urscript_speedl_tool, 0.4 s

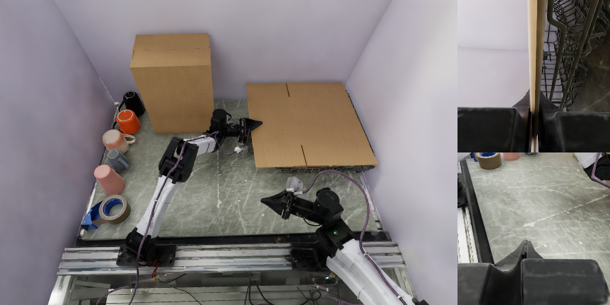R 118 782 327, -92 7 38, 38 1 92, 0. L 133 849 704, 100 1 -2, -2 100 -2, 3. Camera 956, 0 83 55, 100 0 0

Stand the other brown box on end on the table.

speedl(in_tool([0.000, 0.000, 0.000, 0.00, 0.00, 0.00]), a=5) # right
rq_move(255) # right
speedl(in_tool([0.032, -0.118, -0.015, -0.03, 0.03, -0.18]), a=5) # left
rq_move(255) # left
